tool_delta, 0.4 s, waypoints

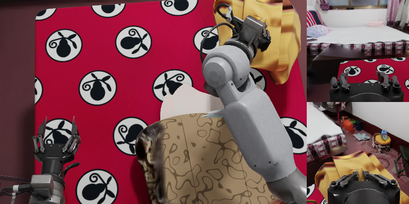R 277 1071 609, 43 58 69, 85 0 -53, 10. L -233 1133 368, 0 32 95, 100 0 0, 67. Camera 1356, 0 94 35, 100 0 0

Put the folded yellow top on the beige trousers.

R409497360534501475490 L500500500500500500499
